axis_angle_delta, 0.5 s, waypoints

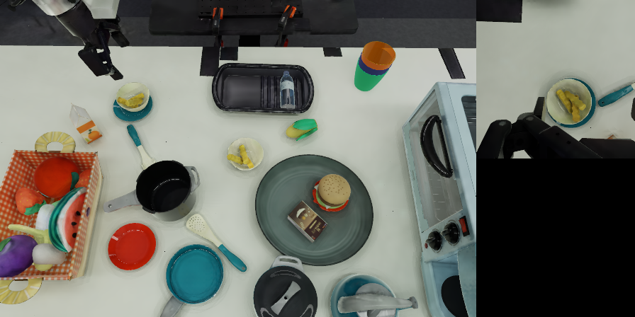R 443 -295 170, 0 31 -95, 100 -1 0, 88. Camera 972 -54 749, -45 0 -89, 1 100 0

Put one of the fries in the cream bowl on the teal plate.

position: 0.2 -0.1 0.0; rotation: -0.23 -0.19 0.95 0.1; gripper: 8.7
